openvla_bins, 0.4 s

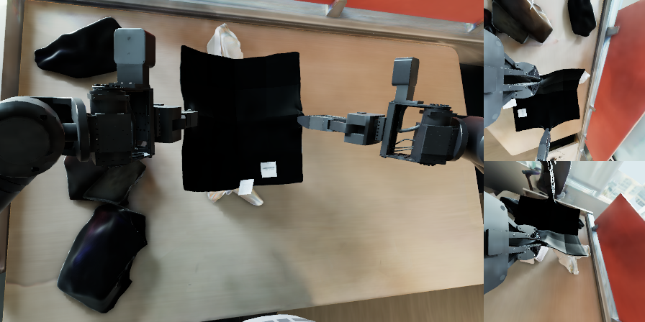R 138 -92 684, -71 -21 67, 70 -13 70, 9. L -107 -91 622, 23 -22 95, 97 10 -22, 9. Camera 919, 24 -15 -96

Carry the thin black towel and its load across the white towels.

146 135 132 124 131 127 0 145 135 132 124 131 128 0
